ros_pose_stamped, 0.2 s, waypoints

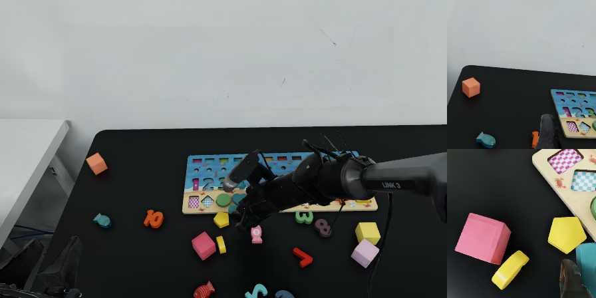R 384 23 67, 27 52 -81, 82 -57 -9, 28. L 216 270 266, 97 -13 -21, -10 -98 15, 51. Camera 26 40 642, 68 2 -73, -3 -100 -5
right_pose: {position: {x: 0.3844, y: 0.0234, z: 0.0672}, orientation: {x: -0.848, y: -0.430, z: -0.251, w: 0.180}}
right_gripper: {position: 0.0276}
left_pose: {position: {x: 0.2164, y: 0.2703, z: 0.2660}, orientation: {x: 0.777, y: 0.006, z: 0.623, w: 0.090}}
left_gripper: {position: 0.0513}

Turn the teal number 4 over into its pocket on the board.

right_pose: {position: {x: 0.3764, y: 0.0207, z: 0.0940}, orientation: {x: -0.882, y: -0.331, z: -0.239, w: 0.235}}
right_gripper: {position: 0.0000}
left_pose: {position: {x: 0.2368, y: 0.2533, z: 0.2980}, orientation: {x: 0.749, y: 0.026, z: 0.644, w: 0.154}}
left_gripper: {position: 0.0502}
